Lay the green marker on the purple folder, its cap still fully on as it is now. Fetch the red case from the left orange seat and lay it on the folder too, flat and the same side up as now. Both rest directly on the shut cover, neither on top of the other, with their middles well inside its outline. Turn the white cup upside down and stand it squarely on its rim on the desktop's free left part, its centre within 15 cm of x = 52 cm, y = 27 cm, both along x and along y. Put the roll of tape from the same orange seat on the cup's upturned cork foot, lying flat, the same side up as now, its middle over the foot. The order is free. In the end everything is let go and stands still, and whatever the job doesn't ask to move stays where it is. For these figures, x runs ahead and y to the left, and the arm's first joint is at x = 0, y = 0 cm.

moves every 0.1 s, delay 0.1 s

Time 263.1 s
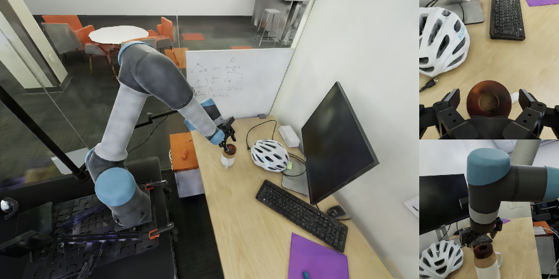C547 R544690411554577465446499416085

R500492500
R500494501
R500496501
R500497501
hold
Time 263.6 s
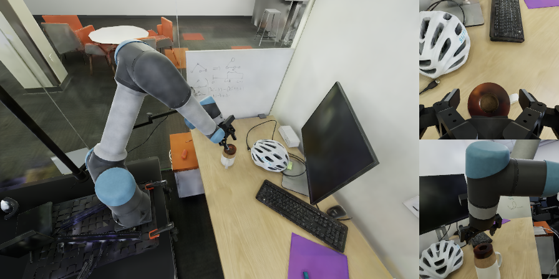C547 R544687411554577465446500416085

hold
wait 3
R497505503501500501500
R486515513505500504500
R470530528509500508500
R448547545515501513500
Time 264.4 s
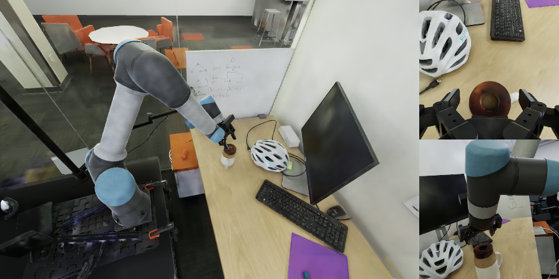C547 R543687413554578467446501416085

R423562560519502519500
R398574571522504525500
R414560557518504521500
R396563559518506525500
R380563558517509529500
